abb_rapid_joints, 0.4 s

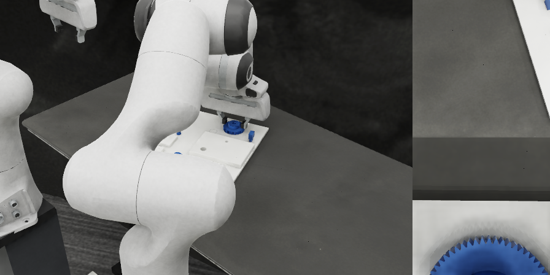R joints 29 50 -2 -91 2 141 55, 608 70 33, 0 -1 -100, 29 -96 0, 49. L joints 10 -31 13 -154 10 121 62, 324 400 305, -5 1 -100, -2 -100 -1, 78. Camera -382 -705 840, 62 55 -57, 66 -75 0
T_ROB_R: MoveAbsJ [29.1,50.1,-1.8,-90.8,1.9,140.6,54.9], vmax, fine, tool0;
T_ROB_R: g_MoveTo 49.1;
T_ROB_L: MoveAbsJ [10.2,-31.3,13.5,-153.9,10.0,120.8,62.4], vmax, fine, tool0;
T_ROB_L: g_MoveTo 78.0;

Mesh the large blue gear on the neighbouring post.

T_ROB_R: MoveAbsJ [29.0,50.1,-1.7,-90.9,2.0,141.0,54.7], vmax, fine, tool0;
T_ROB_R: g_MoveTo 0.0;
